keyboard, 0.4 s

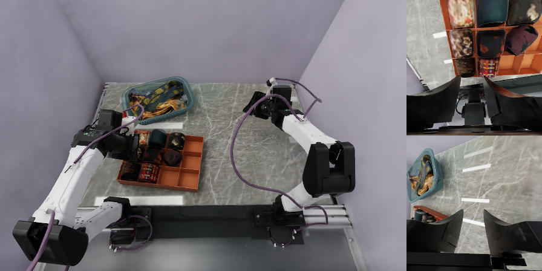R 224 701 552, -34 58 74, 90 43 8, 46. L -274 697 319, 7 92 38, 99 -1 -15, 50. Camera 858, 1 86 51, 100 -2 0

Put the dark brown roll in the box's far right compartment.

R> x1 L> a20 f35 s17 k2 q2 z23
